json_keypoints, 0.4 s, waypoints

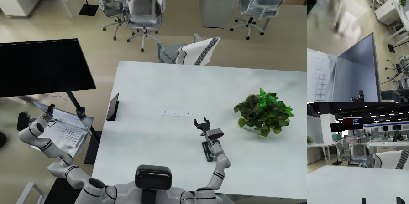R 519 -316 232, 93 27 -26, 27 -96 -3, 64. L 437 613 370, 70 29 -66, 71 -20 67, 62. Camera -88 -4 1321, 56 1 -83, 6 -100 3
{"right": {"points": [407.5, -348.4, 263.2, 507.2, -275.2, 233.7, 530.3, -356.1, 231.1]}, "left": {"points": [353.0, 578.7, 448.2, 465.8, 605.1, 396.9, 407.7, 621.6, 342.2]}}

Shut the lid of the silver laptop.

{"left": {"points": [373.2, 591.0, 421.9, 483.6, 619.6, 369.3, 431.0, 634.7, 319.3]}}
